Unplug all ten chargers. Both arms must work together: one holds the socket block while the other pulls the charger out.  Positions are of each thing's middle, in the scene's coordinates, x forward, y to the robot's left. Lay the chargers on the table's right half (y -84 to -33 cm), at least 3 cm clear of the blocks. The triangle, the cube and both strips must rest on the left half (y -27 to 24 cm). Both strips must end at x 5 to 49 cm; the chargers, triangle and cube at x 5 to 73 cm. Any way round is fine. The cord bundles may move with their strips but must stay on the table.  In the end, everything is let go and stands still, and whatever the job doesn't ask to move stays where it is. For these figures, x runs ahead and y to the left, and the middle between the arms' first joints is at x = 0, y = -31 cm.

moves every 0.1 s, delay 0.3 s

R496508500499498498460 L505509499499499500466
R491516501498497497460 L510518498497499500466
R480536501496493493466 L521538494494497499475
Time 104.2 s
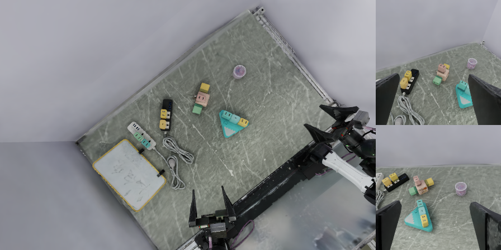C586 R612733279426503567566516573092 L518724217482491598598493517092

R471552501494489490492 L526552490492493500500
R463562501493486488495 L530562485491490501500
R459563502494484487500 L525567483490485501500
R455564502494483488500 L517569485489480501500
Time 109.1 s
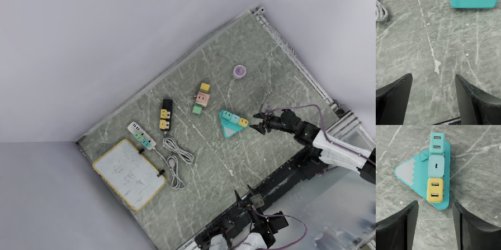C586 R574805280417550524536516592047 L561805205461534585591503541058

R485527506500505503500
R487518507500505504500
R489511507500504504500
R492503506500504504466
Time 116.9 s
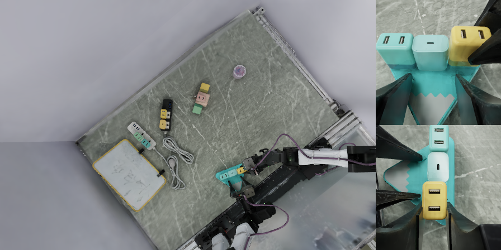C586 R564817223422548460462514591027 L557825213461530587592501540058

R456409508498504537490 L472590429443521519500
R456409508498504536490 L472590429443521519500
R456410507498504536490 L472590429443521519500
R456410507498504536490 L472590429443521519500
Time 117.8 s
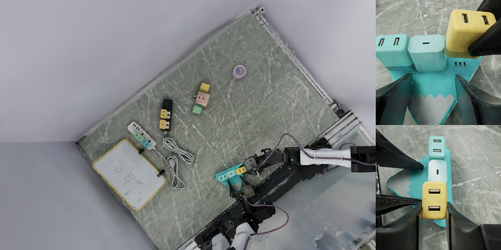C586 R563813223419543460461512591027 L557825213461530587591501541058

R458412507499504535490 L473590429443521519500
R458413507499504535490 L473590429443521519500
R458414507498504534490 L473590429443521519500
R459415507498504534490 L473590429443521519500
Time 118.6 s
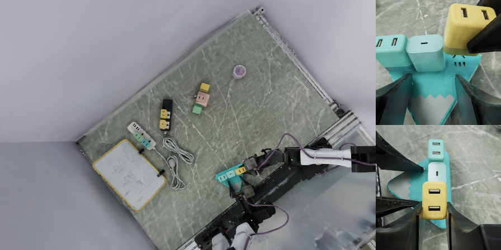C586 R562812223418541460461512591027 L557825213460530587591502541058

R466419511500505529490 L473590429443521519500
R472422514501505524490 L473590429443521519500
R487429523505506512490 L473590429443521519500
R508455531508506495490 L473590429443521519500
R535497539511507472490 L473590429443521519500
R551529541512507456490 L473590429443521519500
R561544540513507448490 L473590429443521519500
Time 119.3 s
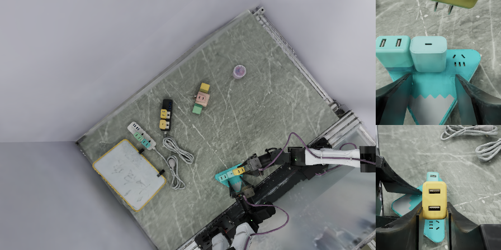C586 R558794225412529461461504592027 L557825213460530587591502541058

R569547540514507445490 L473590429443521519500
R572546542515508444490 L473590429443521519500
R574543544515508444490 L473590429443521519500
R576539545516508444490 L473590429443521519500
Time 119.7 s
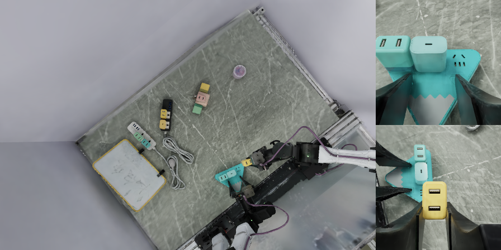C586 R566792234420552469466504594027 L557825213460530587591502541058

R577533545516507445490 L473590429443521519500
R577528544516506446490 L473590429443521519500
R576524544516506447490 L473590429443521519500
R568524540515505454490 L473590429443521519500
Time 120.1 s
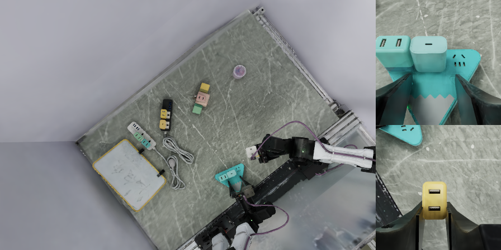C586 R585804245459589482474508596027 L557825213460530587591502541058

R559523535514504460490 L473590429443521519500
R543527527511502472490 L473590429443521519500
R533533519508502480490 L473590429443521519500
R523536514506501486490 L473590429443521519500
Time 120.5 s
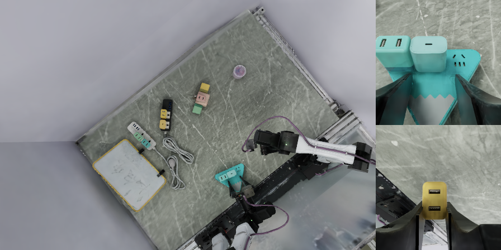C586 R602813255501600494482506598027 L557825213460530587591502541058

R512537512505501492490 L473590429443521519500
R506530512505501495490 L473590429443521519500
R505524511505501496490 L473590429443521519500
R504514511505501496490 L473590429443521519500
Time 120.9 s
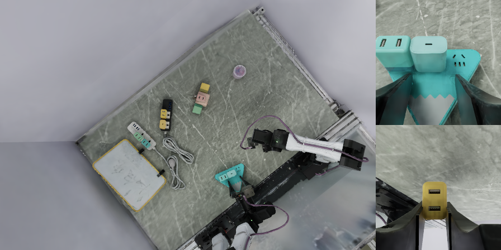C586 R610822258517598498483505598027 L557825213460530587591502541058

R505508511504501496490 L473590429443521519500
R508504510504502495522 L473590429443521519500
R508504509504501495522 L473590429443521519500
R508504509504502494519 L473590429443521519500
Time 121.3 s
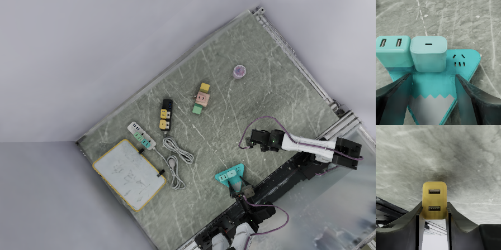C586 R609829258517599499483504598027 L557825213460530587591502541058

R511503509504502493500 L473590429443521519500
R512503508503502493500 L473590429443521519500
R511503508503502493500 L473590429443521519500
R511503508503502493500 L473590429443521519500
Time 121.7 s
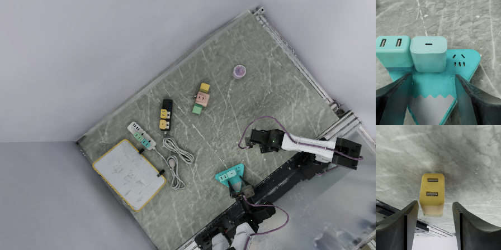C586 R608830259516599500483503598047 L557825213460530587591502541058

R512503508503502493500 L473590429443521519500
R512502508503502493500 L473590429443521519500
R512495508503502493500 L473590429443521519500
R512487508503502493500 L473590429443521519500
R510469507503502494500 L473590429443521519500
R508451506503501496500 L473590429443521519500
R497445498500501505500 L473590429443521519500
R492447489496500512500 L473590429443521519500
R482461476490499521500 L473590429443521519500
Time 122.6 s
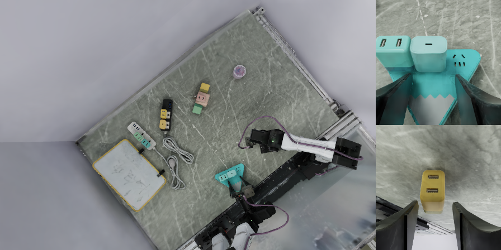C586 R608827259516599500483503598047 L557825213460530587591502541058

R471472465485498528500 L473590429443521519500
R459480458482497535500 L473590429443521519500
R449484456481498540500 L473590429443521519500
R444487455480499542500 L473590429443521519500
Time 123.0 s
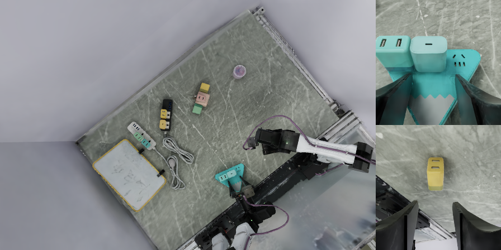C586 R602812256497600496482503598047 L557825213460530587591502541058

R438485455479500545500 L473590429443521519500
R432484456480500545500 L473590429443521519500
R428480458480500546500 L473590429443521519500
R426482464483501539500 L473590429443521519500
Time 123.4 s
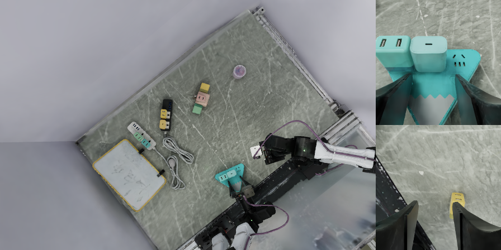C586 R592808243461589479473511596047 L557825213460530587591502541058

R427485469486502532500 L473590429443521519500
R437486479491503522500 L473590429443521519500
R449491486494504514500 L473590429443521519500
R466492495496505509500 L473590429443521519500
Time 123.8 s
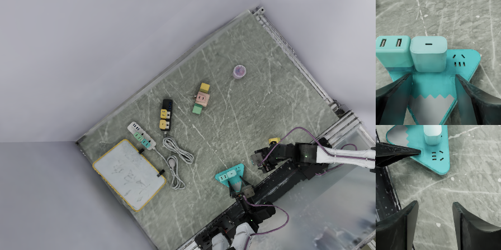C586 R577808230433565464465515592047 L557825213460530587591502541058

R477491501497505507500 L473590429443521519500
R482490505499505505500 L473590429443521519500
R486492506499505504500 L473590429443521519500
R488495506499505502500 L473590429443521519500
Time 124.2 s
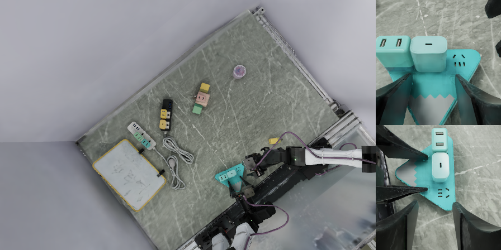C586 R566808224427555459462517591047 L557825213460530587591502541058

R488495506499505502500 L473590429443521519500
R488495506499505502500 L473590429443521519500
R488495506499505502500 L473590429443521519500
R488495506499505502500 L473590429443521519500
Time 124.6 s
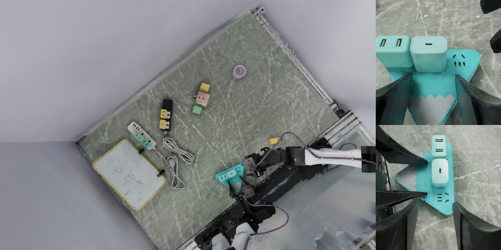C586 R565807224426553459462516591047 L557825213460530587591502541058

R489496506499505502500 L473590429443521519500
R489496506500505502500 L473590429443521519500
R490496506500504502500 L473590429443521519500
R491496506500504502500 L473590429443521519500
R491496505500504501500 L473590429443521519500
R491497505500504501500 L473590429443521519500
R491497506500504501500 L473590429443521519500
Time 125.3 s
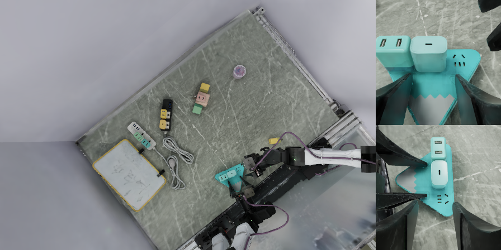C586 R564807224425552459462517591047 L557825213460530587591502541058

R492496506500504501500 L473590429443521519500
R491496506500504501500 L473590429443521519500
R492496505500504501500 L473590429443521519500
R491496505500504502500 L473590429443521519500
R491496506500504502500 L473590429443521519500
R492496506500504502500 L473590429443521519500
R492496505500504501500 L473590429443521519500
R492497505500504501500 L473590429443521519500
R492497506500504501500 L473590429443521519500
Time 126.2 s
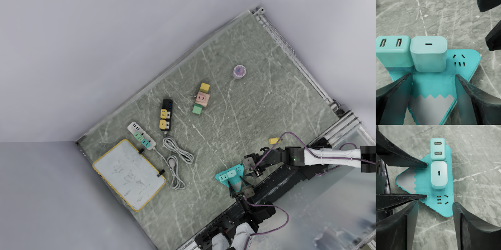C586 R564806224425552459462517591047 L557825213460530587591502541058

R489500504501503501500 L473590429443521519500
R486503502501502501500 L473590429443521519500
R479511497501500501500 L473590429443521519500
R473516493500498502500 L473590429443521519500
R472521490500498503500 L473590429443521519500
R473524490500499504500 L473590429443521519500
R476523490500499506500 L473590429443521519500
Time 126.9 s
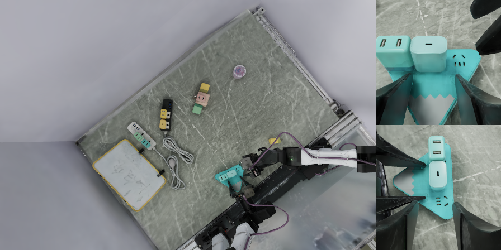C586 R563809224426553459463518591047 L557825213460530587591502541058

R480524491500500506500 L473590429443521519500
R485521495500502505500 L473590429443521519500
R490518498500503504500 L473590429443521519500
R495512498500503502500 L473590429443521519500
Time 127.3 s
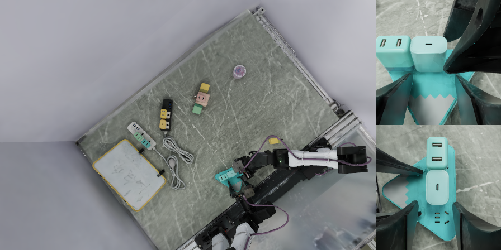C586 R557819220428554456459518590047 L557825213460530587591502541058

R499510499 L473590429443521519500
R501509499500502498465 L473590429443521519500
R503510499500501497465 L473590429443521519500
R503510500500502497476 L473590429443521519500
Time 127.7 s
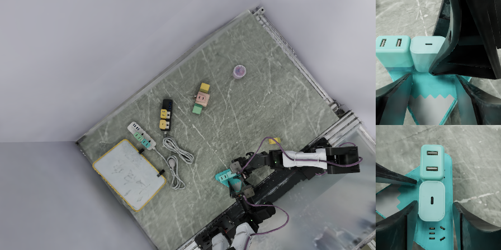C586 R553822219425550457459515590047 L557825213461530587591502541058

R501510503501502498486 L473590429443521519500
R501510503501502498486 L473590429443521519500
R501510503501502498486 L473590429443521519500
R501510503501502498490 L473590429443521519500
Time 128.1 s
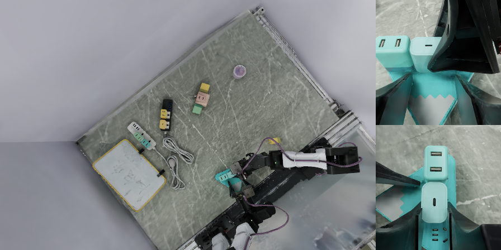C586 R553822217425549456458516589028 L557825213460530587591502541058

R501510503501502498490 L473590429443521519500
R501510503501502498490 L473590429443521519500
R501510503501502498490 L473590429443521519500
R487475505500502508490 L473590429443521519500
R472441507499502519490 L473590429443521519500
R467429507499503524490 L473590429443521519500
R463417508499503529490 L473590429443521519500
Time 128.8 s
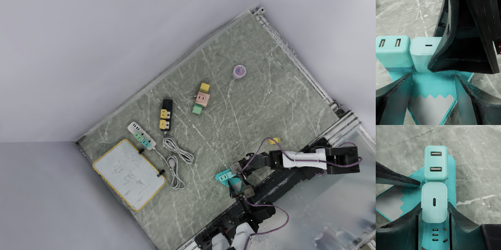C586 R553822217425549456458516589028 L557825213460530587591502541058

R460405508499503533490 L473590429443521519500
R457393509499503538490 L473590429443521519500
R454382509499503542490 L473590429443521519500
R452370510498503546490 L473590429443521519500
R452371510498503546490 L473590429443521519500
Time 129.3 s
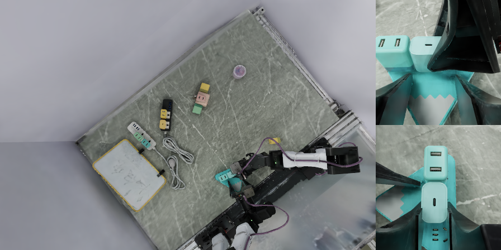C586 R553822218425549456458517589028 L557825213461530587591502541058

R452372510498503546490 L473590429443521519500
R453376509498503545490 L473590429443521519500
R459395506499502539490 L474591429443521518500
R468417504499501531490 L475591429443521518500
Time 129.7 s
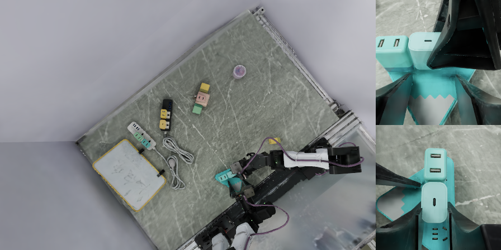C586 R552818218423547456458515590028 L557825213460530587591502541058

R485449504500501518490 L475591429443521518500
R492468504500501511490 L474591429443521518500
R494472504500501509490 L474590429443521518500
R494473504500501509490 L474590429443521518500
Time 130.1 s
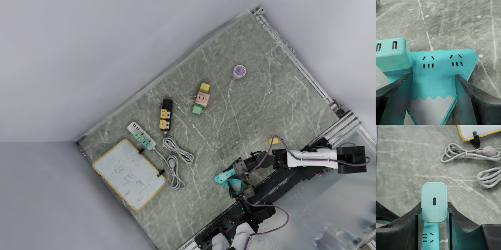C586 R542797219413522457456504590028 L556825213460529587591502541057

R494473504500501508490 L474590429443521518500
R494474504500501508490 L474590429443521518500
R494474504500501508490 L474590429443521518500
R494474504500501508490 L474590429443521518500
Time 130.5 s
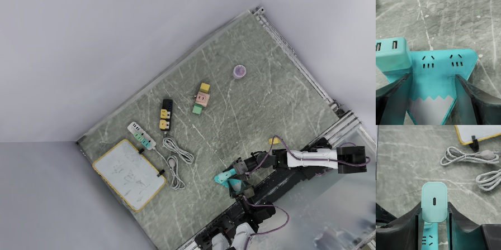C586 R541796219412521457456504590028 L557825213460529587591502541057

R494474504500501508490 L474590429443521518500
R495474504500501508490 L474590429443521518500
R494474504500501508490 L474590429443521518500
R495475504500501508490 L474591429443521518500
R495476504500501507490 L474590429443521518500
R495476504500501507490 L474590429443521518500
R495477504500501507490 L474590429443521518500
R495477504500501507490 L474590429443521518500
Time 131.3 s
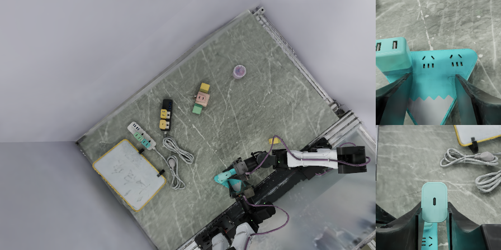C586 R541795219412520457456503590028 L557825213460529587591502541057

R496477504500501507490 L474590429443521518500
R496478504500501506490 L474590429443521518500
R496478504500501506490 L474590429443521518500
R496478504500501506490 L474590429443521518500
R501480509501502502490 L474590429443521518500
R507483515503502497490 L474590429443521518500
R521493529506504485490 L474590429443521518500
R535508540510504473490 L474590429443521518500
R549524548512505461490 L474590429443521518500
R559538550513504452490 L474590429443521518500
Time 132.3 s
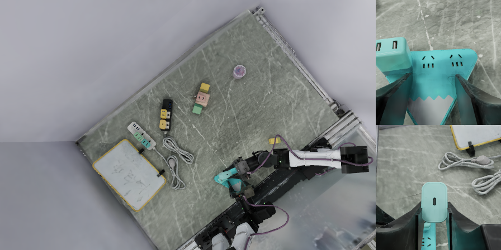C586 R542791221411519458458502591028 L557825213460529587591502541057

R568548550513504446490 L474590429443521518500
R576554550512503442490 L474590429443521518500
R580556551512504440490 L474590429443521518500
R584556551512504439490 L474590429443521518500
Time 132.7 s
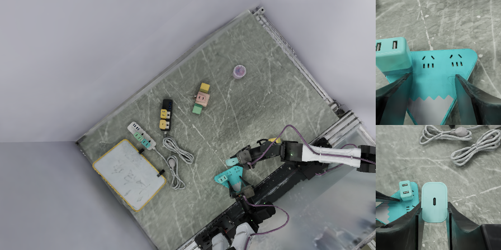C586 R549788237416544469466501594028 L557825213460529587591502541057

R587552551512504439490 L474590429443521518500
R589544550512504440490 L474590429443521518500
R588537551513504441490 L474590429443521518500
R587531551513504442490 L474590429443521518500
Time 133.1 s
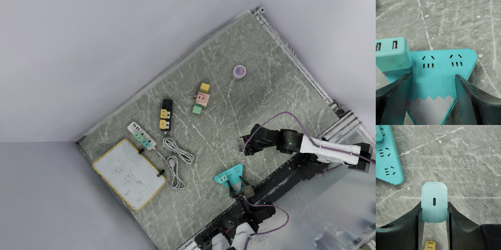C586 R562797251439577480473504596028 L557825213460529587591502541057

R579530543511503448490 L474590429443521518500
R571528536509502455490 L474590429443521518500
R555530523505501467490 L474590429443521518500
R542532513503500476490 L474590429443521518500
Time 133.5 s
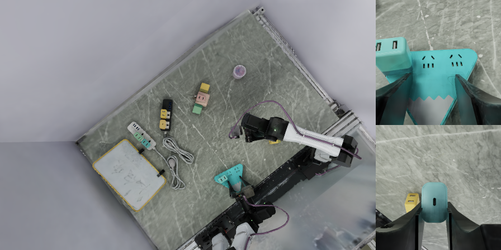C586 R579809268482598494481502598028 L557825213460529587591502541057

R533535504500499483490 L474590429443521518500
R525538500499499487490 L474590429443521518500
R519532500499499490490 L474590429443521518500
R517526500499499491490 L474590429443521518500
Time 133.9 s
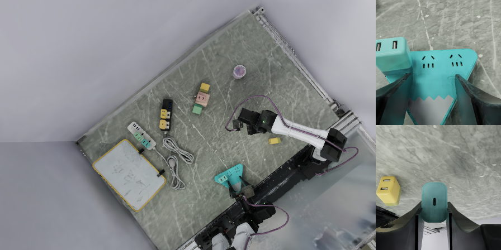C586 R591819277512599503485499599028 L557825213460529587591502541057

R517516500499499491490 L474590429443521518500
R518510499499499491490 L474590429443521518500
R520506498499499491521 L474590429443521518500
R521505497498499490521 L474590429443521518500
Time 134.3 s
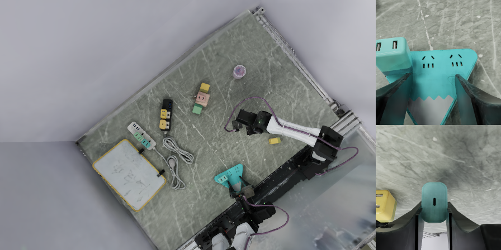C586 R593827278514599503485499599028 L557825213460529587591502541057

R522504496498500489518 L474590429443521518500
R522504496498500489500 L474590429443521518500
R522504496498500489500 L474590429443521518500
R522503496497500489500 L474590429443521518500
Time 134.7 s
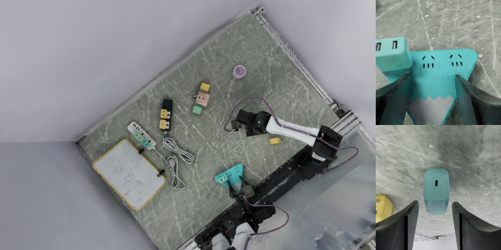C586 R592829278513599504485498599047 L557825213460529587591502541057

R522504496497500489500 L474590429443521518500
R522504496497500490500 L474590429443521518500
R522504495497500490500 L474590429443521518500
R522496495497500490500 L474590429443521518500
R522488496497500489500 L474590429443521518500
R521470494497499490500 L474590429443521518500
R519452492497499492500 L474590429443521518500
R509446479493498501500 L474590429443521518500
R503446464490497508500 L474590429443521518500
